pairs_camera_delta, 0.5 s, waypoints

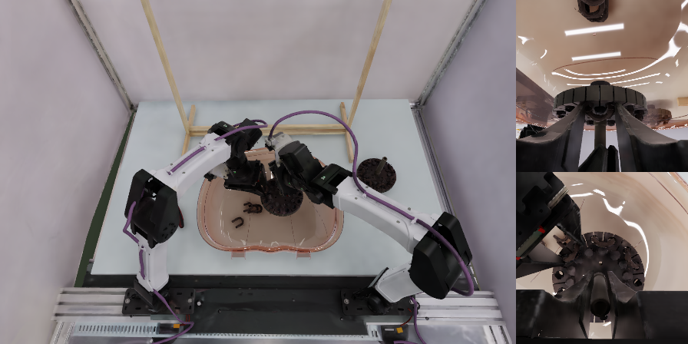R 65 30 915, -38 -13 92, 83 -47 28, 15. L 9 50 952, 24 57 79, 20 -82 53, 30. Camera 976, -4 -52 -85

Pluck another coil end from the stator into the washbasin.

R: position x=+3 y=+5 z=+12 rotation rx=-0.6 ry=+1.8 rz=-0.9 grip=-15 | L: position x=+9 y=-11 z=-26 rotation rx=-0.1 ry=+4.5 rz=-2.0 grip=-30
